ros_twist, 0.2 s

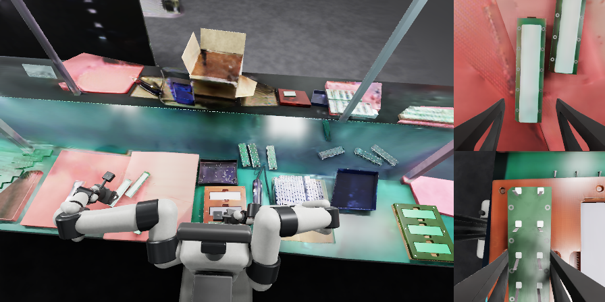R 188 -24 55, -12 50 -86, 99 8 -9, 43. L 306 553 94, 36 -13 -92, -35 -93 0, 62. Camera -154 -23 1235, 56 0 -83, 4 -100 3

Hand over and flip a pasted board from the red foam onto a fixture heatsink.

right_twist: {linear: {x: 0.004, y: -0.009, z: -0.019}, angular: {x: 0.00, y: 0.00, z: 0.00}}
right_gripper: {position: 0.033}
left_twist: {linear: {x: 0.000, y: 0.000, z: 0.000}, angular: {x: 0.00, y: 0.00, z: 0.00}}
left_gripper: {position: 0.062}
